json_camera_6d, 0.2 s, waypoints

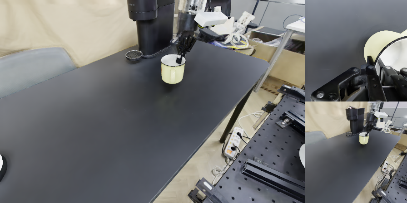R 109 -165 600, -8 79 61, -74 36 -57, 9. Camera 396, -3 -73 -68
{"arm": {"position": [0.109, -0.165, 0.600], "rotation": [0.666, 0.499, -0.554, -0.741, 0.362, -0.565], "gripper": 0.009}}

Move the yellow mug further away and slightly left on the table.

{"arm": {"position": [0.079, -0.178, 0.615], "rotation": [0.672, 0.487, -0.558, -0.737, 0.363, -0.570], "gripper": 0.000}}
